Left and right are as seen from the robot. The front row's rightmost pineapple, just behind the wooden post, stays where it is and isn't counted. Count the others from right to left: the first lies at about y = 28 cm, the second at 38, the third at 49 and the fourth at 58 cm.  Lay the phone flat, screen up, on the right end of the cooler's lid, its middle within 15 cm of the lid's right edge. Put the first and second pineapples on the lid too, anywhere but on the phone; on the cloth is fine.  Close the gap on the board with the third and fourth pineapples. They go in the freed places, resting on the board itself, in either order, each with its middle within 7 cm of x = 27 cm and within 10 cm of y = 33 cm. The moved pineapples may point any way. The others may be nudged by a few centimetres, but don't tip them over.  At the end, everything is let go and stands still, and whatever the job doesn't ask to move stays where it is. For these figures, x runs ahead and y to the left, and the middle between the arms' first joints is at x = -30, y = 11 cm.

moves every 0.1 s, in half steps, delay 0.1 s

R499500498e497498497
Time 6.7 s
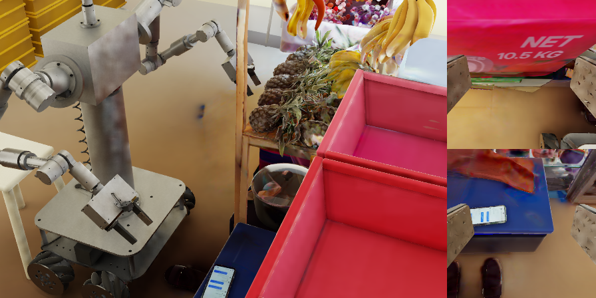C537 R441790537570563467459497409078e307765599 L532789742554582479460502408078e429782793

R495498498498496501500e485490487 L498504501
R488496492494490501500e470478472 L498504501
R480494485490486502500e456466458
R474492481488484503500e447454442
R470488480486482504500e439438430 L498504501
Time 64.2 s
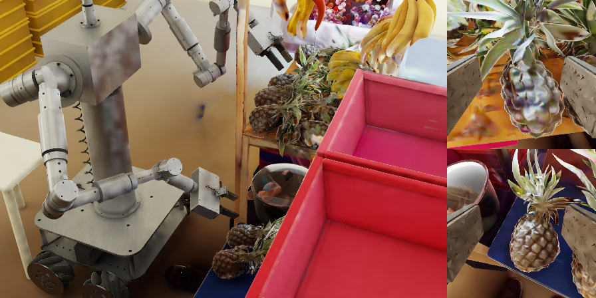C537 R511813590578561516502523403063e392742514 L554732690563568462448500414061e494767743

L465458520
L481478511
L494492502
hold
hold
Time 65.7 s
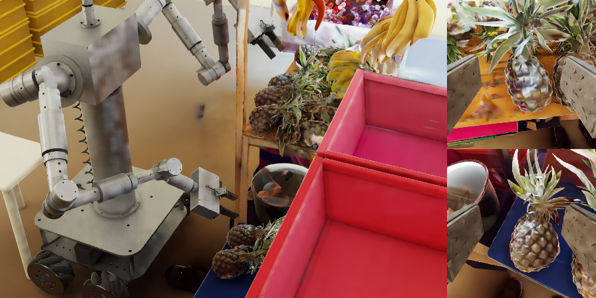C537 R511813590578561516502523403063e392742514 L548724693563567461448500415061e498762738

done
